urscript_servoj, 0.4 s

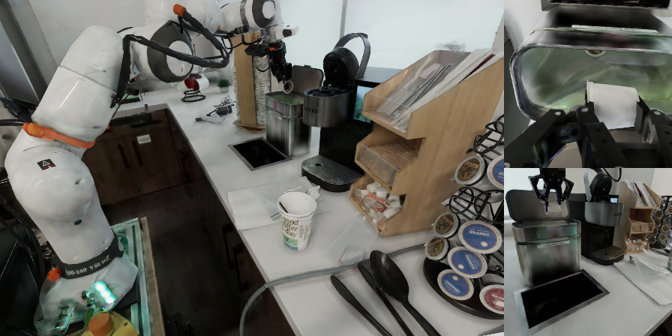R joints 22 42 7 -49 -11 103 30, 731 323 273, 23 -1 -97, 3 100 0, 39. Camera 196 -546 480, 34 80 -49, 90 -43 -8
servoj([0.3886, 0.7360, 0.1209, -0.8585, -0.2007, 1.7936, 0.5189])
rq_move(141)

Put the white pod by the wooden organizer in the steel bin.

servoj([0.3750, 0.8222, 0.1229, -0.8588, -0.1896, 1.8503, 0.5208])
rq_move(254)
